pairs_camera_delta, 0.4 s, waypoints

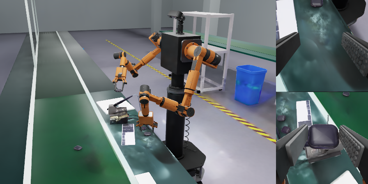R -152 -19 1960, -11 90 -42, -99 -6 13, 49. L 59 240 1587, 8 60 79, 99 5 -14, 65. Camera 912, 0 -94 -34

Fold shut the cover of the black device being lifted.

R: position x=-36 y=+4 z=+149 rotation rx=+0.2 ry=+0.8 rz=+0.3 grip=-10 | L: position x=-2 y=-2 z=+0 rotation rx=+0.1 ry=+0.1 rz=-0.3 grip=+2
